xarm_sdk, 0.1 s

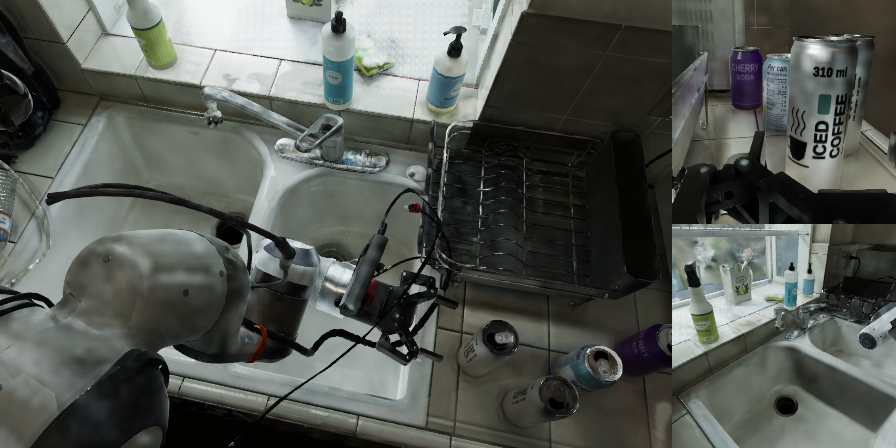R 422 -384 89, -10 -99 -2, -99 10 1, 88. Camera 184 -258 828, 45 13 -88, 27 -96 0
arm.set_servo_cartesian([422.1, -384.0, 88.7, 149.6, -88.8, -65.5])
arm.set_gripper_position(850)

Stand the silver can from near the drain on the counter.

arm.set_servo_cartesian([419.6, -363.9, 135.0, 98.0, -89.5, -14.2])
arm.set_gripper_position(849)
